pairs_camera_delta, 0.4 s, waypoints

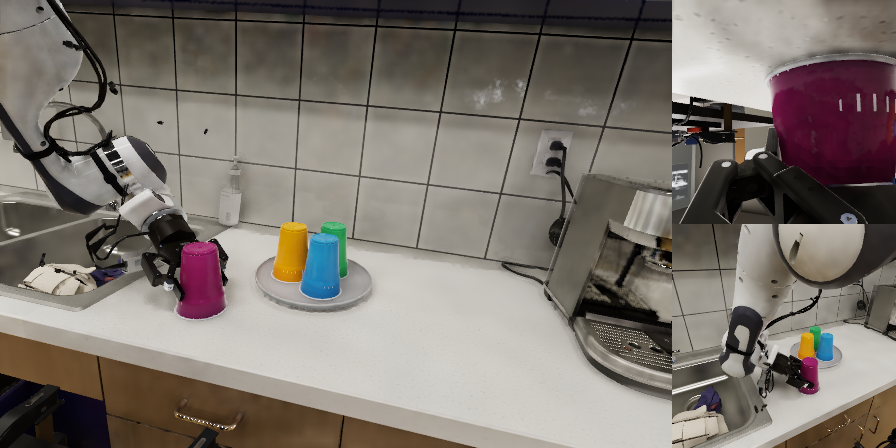R -237 118 590, 62 68 -40, 66 -16 74, 76. Camera 476, 9 -95 -29

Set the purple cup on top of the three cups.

position x=+4 y=-44 z=-10 rotation rx=+0.1 ry=+0.0 rz=-0.2 grip=-1
